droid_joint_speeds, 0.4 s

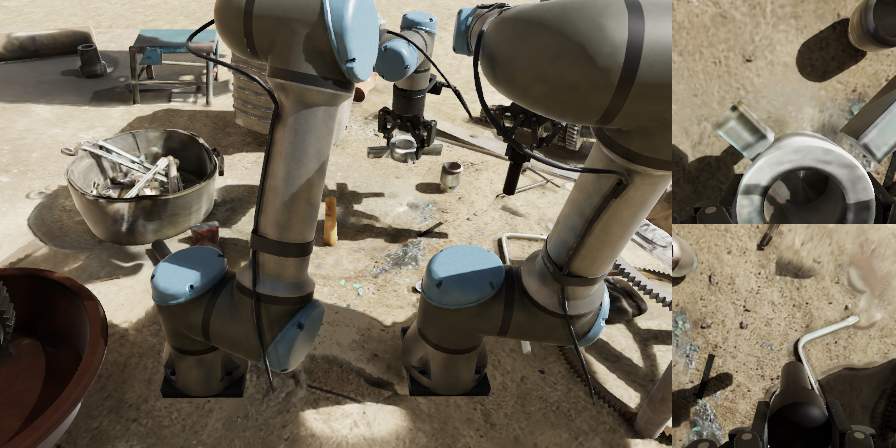R joints -100 -78 -116 -77 91 20, 358 -405 232, 0 0 -100, -50 -87 0, 40. L joints -116 -115 -88 -68 91 8, 513 -189 142, 0 -1 -100, -57 -82 1, 74. Camera -561 1 764, 79 -2 -62, -1 -100 1

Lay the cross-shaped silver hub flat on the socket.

[0.00, 0.00, 0.00, 0.00, 0.00, 0.00, 0.79, -0.24, -0.38, 0.73, -0.35, 0.00, -0.39, 0.39]
